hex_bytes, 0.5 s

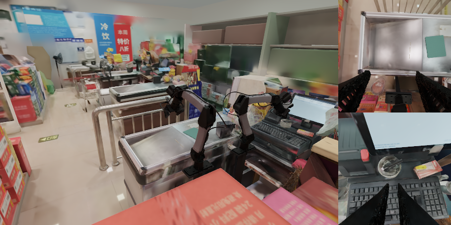R 909 555 1283, 64 72 29, 41 0 -91, 21. L 18 505 1194, -24 89 40, 86 0 51, 94. Camera 836, 0 37 93, 100 0 0

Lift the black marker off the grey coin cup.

8188228E78066FCC51C3A800800800800800800000
